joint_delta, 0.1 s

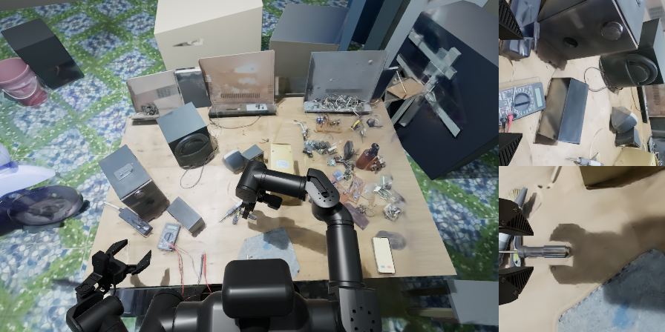R joints -92 -9 101 -75 86 -77 4, 427 5 78, 3 8 -100, -93 38 0, 41. L joints 34 10 61 -134 5 37 -75, 272 444 156, 75 -33 -58, -41 -91 -1, 108. Camera 43 11 1182, 49 -2 -87, -4 -100 0

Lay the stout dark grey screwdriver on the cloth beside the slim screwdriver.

R506504505504506505498501
